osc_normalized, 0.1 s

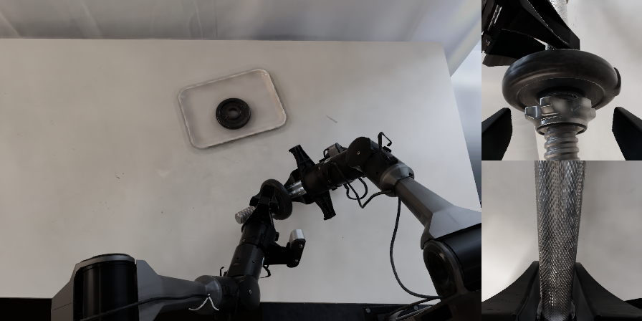R 281 -82 101, -1 53 -85, -85 -45 -28, 25. L 239 -23 124, 86 -22 -46, -45 11 -89, 82. Camera -14 21 930, 41 1 -91, 1 -100 -1

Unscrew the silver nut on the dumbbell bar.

[0.000, 0.000, 0.000, 0.000, 0.000, 0.000, 1.00, 0.000, 0.001, -0.002, 0.000, 0.000, 0.000, -0.64]
